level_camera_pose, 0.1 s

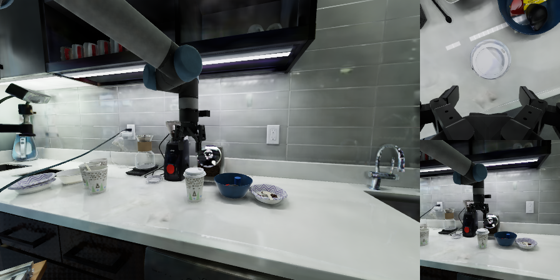R -82 93 566, 0 100 0, 81 0 -59, 85. Camera 310, 0 10 100, 100 0 0
R480523391500600500581500441085

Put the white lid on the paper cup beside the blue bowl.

R480523391499600500581500441085
